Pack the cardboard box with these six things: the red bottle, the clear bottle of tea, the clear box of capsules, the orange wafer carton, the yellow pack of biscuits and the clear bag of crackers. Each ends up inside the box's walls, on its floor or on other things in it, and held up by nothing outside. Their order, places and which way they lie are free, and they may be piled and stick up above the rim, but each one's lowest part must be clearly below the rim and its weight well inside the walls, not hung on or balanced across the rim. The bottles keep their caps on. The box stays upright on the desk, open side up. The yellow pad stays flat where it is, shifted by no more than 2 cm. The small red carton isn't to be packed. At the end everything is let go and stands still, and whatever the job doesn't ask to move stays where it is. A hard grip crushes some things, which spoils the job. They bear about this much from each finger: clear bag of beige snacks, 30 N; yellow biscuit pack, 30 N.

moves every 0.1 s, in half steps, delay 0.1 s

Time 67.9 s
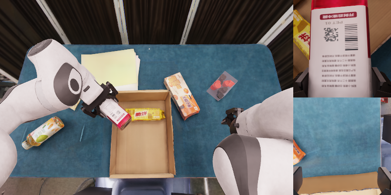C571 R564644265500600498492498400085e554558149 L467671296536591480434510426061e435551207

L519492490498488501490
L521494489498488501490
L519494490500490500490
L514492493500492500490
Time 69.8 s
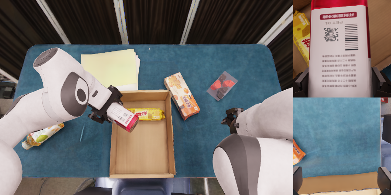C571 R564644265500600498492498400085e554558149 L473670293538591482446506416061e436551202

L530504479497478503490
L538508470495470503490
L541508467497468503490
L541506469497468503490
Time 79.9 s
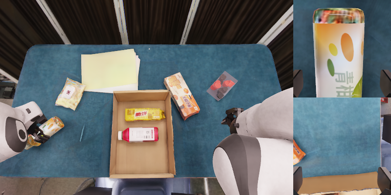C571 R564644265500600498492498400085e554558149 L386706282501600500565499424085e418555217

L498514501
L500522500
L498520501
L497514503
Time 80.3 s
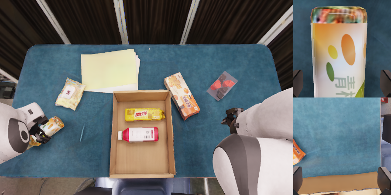C571 R564644265500600498492498400085e554558149 L386709282501600500565499424085e416556219

L498514501
L500516502
L500514502
L500506502
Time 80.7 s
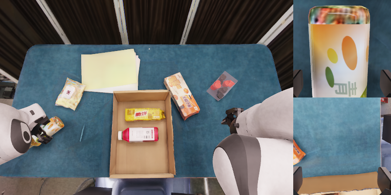C571 R564644265500600498492498400085e554558149 L386711282501600500565499424085e415557221

hold
hold
hold
L498500500500500502460
L498500500500500500460
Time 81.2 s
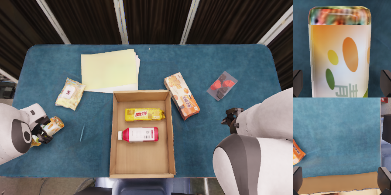C571 R564644265500600498492498400085e554558149 L386712282500600500565500424081e415557222

L500500500500500500461
L500500500500500500471
L500500500500500500481
L500502500500500500487
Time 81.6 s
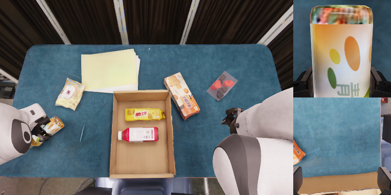C571 R564644265500600498492498400085e554558149 L386711282500600500565500424055e415557221

L500502500500500500487
L500502500500500500487
L502482499
L504462499
L526424494500504500490
L543402492500508500490
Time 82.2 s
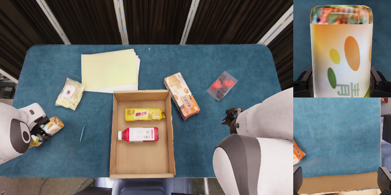C571 R564644265500600498492498400085e554558149 L387705282500600500564500423055e420555215

L562402484500510500490
L565412485500512500490
L562420484500510500490
L561422486500510498490
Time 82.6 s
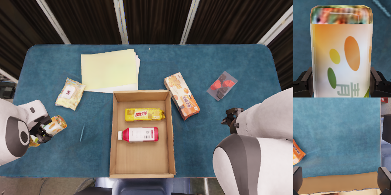C571 R564644265500600498492498400085e554558149 L401687278500600499557499418055e434551195

L554434489502508499490
L550448488500508498490
L550458488500508500490
L554458489500510500490
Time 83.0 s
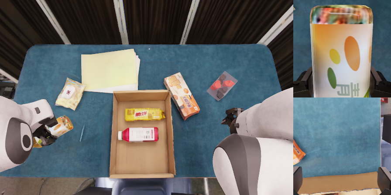C571 R564644265500600498492498400085e554558149 L412676276500600499551499414055e442552179

L558462490502510500490
L561468486500508500490
L561474486500510500490
L563476487502510499490
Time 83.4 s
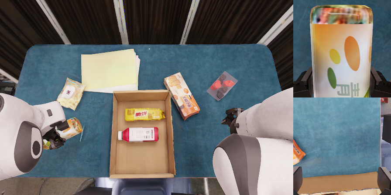C571 R564644265500600498492498400085e554558149 L424670273499600499544499410055e444555168

L565480485502510499490
L566486483500510500490
L567488486500510500490
L564490489502510499490
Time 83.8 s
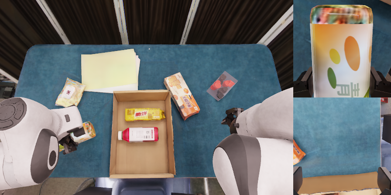C571 R564644265500600498492498400085e554558149 L438668270499600499537499407055e444558160

L564494485502510499490
L566498483500510500490
L567500486500512500490
L567500488500512500490
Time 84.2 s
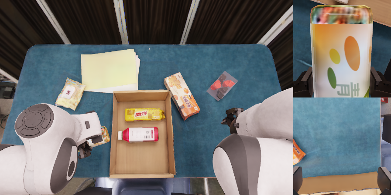C571 R564644265500600498492498400085e554558149 L451669266499600499529500404055e442559157

L560502490500508498490
L551502492500506498490
L540500496502506499490
L523498499
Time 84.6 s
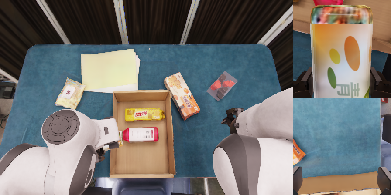C571 R564644265500600498492498400085e554558149 L462670263500600499523499403055e440559157

L521498499502504499490
L519498499e509502498
L525498498500504500490e509502498
L519496499
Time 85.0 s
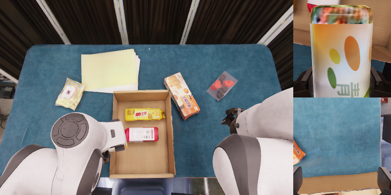C571 R564644265500600498492498400085e554558149 L466671262499600500521500402055e440559157

L516496502
L516496500500502498490
L519496499
L516496500
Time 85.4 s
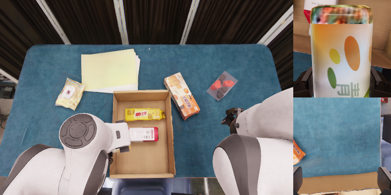C571 R564644265500600498492498400085e554558149 L468671262499600499519500402055e441559157

L510496502
L505496503
L503494503
L503494503
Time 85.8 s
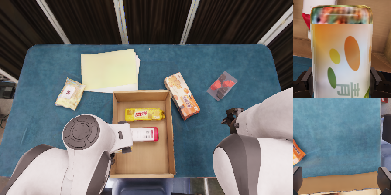C571 R564644265500600498492498400085e554558149 L469671262500600500519500402055e440559157

L503494503
L503494503
L502496500
hold
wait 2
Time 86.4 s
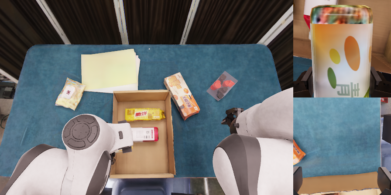C571 R564644265500600498492498400085e554558149 L470671262500600500519500402055e440559157

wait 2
L511500497500504500490
L524502496500506500490
L546506491500508500490
L558510490500510500490
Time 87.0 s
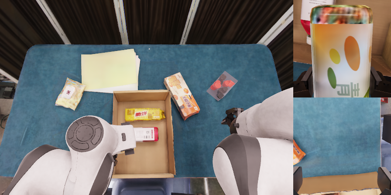C571 R564644265500600498492498400085e554558149 L474671261500600500515500401055e440558158

L567510488500510500490
L565508487500510500490
L563504489500510500490
L563502489500510500490
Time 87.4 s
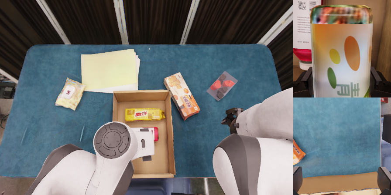C571 R564644265500600498492498400085e554558149 L487672257500600500507500400055e440556162

L556516489500508500490
L552532490500508500490
L530554497
L514562501
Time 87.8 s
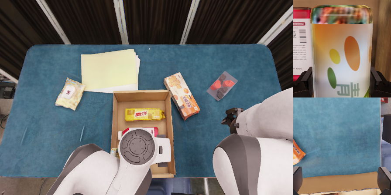C571 R564644265500600498492498400085e554558149 L498678255500600499501499400055e442554170

L501566504
L501566502
L503564503
L501564504
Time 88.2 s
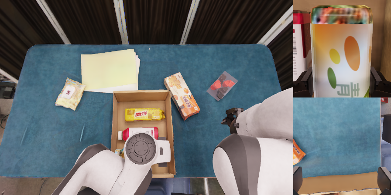C571 R564644265500600498492498400085e554558149 L498691255500600499501499400055e446552184

L501538504
L501534502
L504534501
L504544499
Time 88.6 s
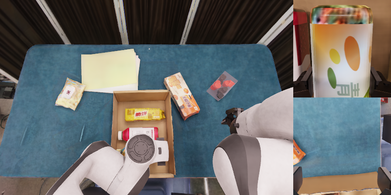C571 R564644265500600498492498400085e554558149 L497700255499600500501500400055e447552196

L501528502
L501516504
L504516499
L507522498
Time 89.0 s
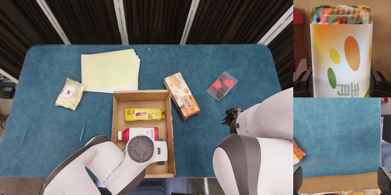C571 R564644265500600498492498400085e554558149 L497705255499600500501500400055e447553206

L504520501
L503514503
L504514499
L505516497
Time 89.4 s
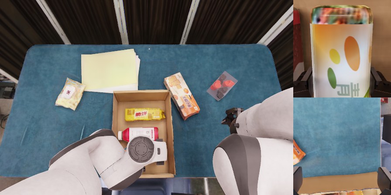C571 R564644265500600498492498400085e554558149 L497708256499600500502500400055e445554214

L505514497
L506506500
L506502500
L507500498
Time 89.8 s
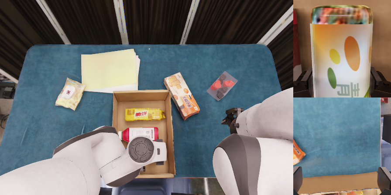C571 R564644265500600498492498400085e554558149 L497710256499600500502500400055e445555217

L503500497
L503500497
L503500497
hold
hold
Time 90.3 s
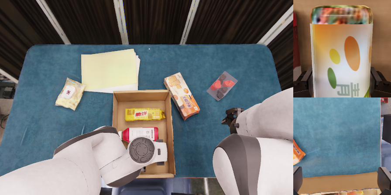C571 R564644265500600498492498400085e554558149 L498710255500600500501500400055e445555217

L502500499500500500514
L502500499500500500513
L502500500500500500513
hold
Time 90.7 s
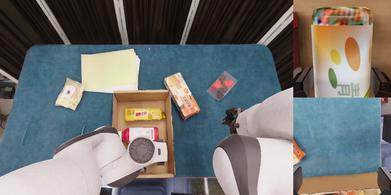C571 R564644265500600498492498400085e554558149 L498710256500600500501500400068e445555217

hold
hold
R488504505502500500500 L498482500
R477508509504502499500 L498464500
R461514515 L491440502
